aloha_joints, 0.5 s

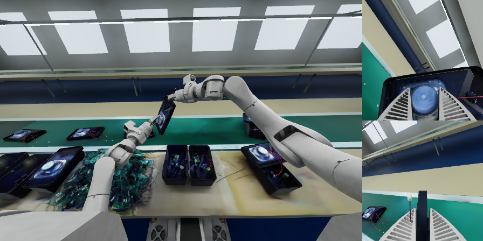R joints -22 -27 -38 -104 98 -44 -42, 543 102 370, 69 59 -43, 45 -80 -40, 20. L joints 81 4 -14 -115 -73 34 6, 506 209 244, 96 -28 -9, -5 -47 88, 46. Base. Camera -116 28 654, 83 2 -56, 1 -100 -2
[1.409, 0.068, -0.249, -2.003, -1.279, 0.590, 0.110, 0.39, -0.392, -0.466, -0.670, -1.816, 1.705, -0.766, -0.730, 0.17, 0.000, 0.000, 0.000]

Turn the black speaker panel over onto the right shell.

[1.409, 0.068, -0.249, -2.003, -1.279, 0.590, 0.110, 0.62, -0.392, -0.467, -0.670, -1.816, 1.706, -0.766, -0.730, 0.00, 0.000, 0.000, 0.000]
